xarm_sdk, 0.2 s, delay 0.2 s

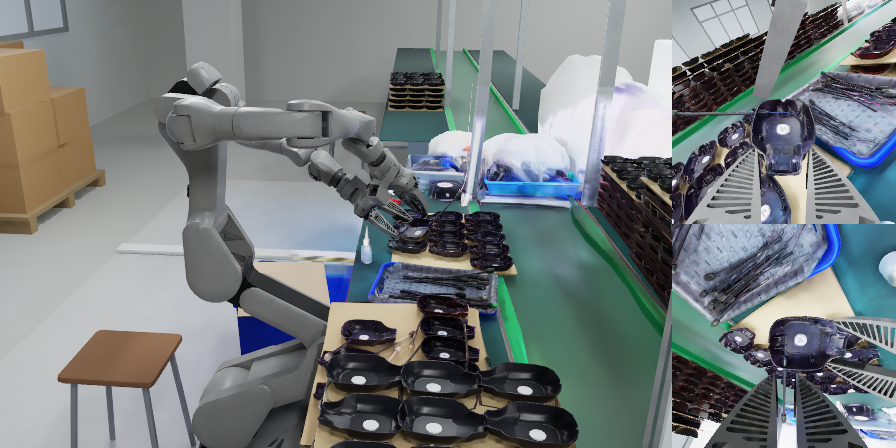R 587 139 187, 54 44 -72, -74 65 -16, 23. L 534 182 109, 80 -37 -47, -56 -74 -38, 63. Camera 530 -1767 829, -10 93 -34, 99 10 0
right.set_servo_cartesian([587.4, 138.6, 187.4, -167.3, 42.3, -122.4])
right.set_gripper_position(160)
left.set_servo_cartesian([533.7, 182.5, 109.5, -141.2, -53.2, -70.2])
left.set_gripper_position(445)

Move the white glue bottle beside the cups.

right.set_servo_cartesian([544.2, 101.1, 194.7, -168.0, 48.4, -123.9])
right.set_gripper_position(249)
left.set_servo_cartesian([531.1, 187.3, 109.8, -150.6, -53.4, -63.5])
left.set_gripper_position(164)
